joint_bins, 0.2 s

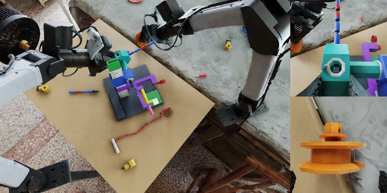R joints 26 110 67 -7 -12 36, 417 -157 59, 46 45 -77, 3 -87 -49, 94. L joints -41 101 71 -11 38 28, 288 15 180, 5 -86 -51, -100 -5 -1, 26. Camera -83 15 709, 36 -10 -93, -32 -95 -2

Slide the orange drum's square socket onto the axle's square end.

129 134 132 128 128 128 255 128 128 128 128 128 128 60
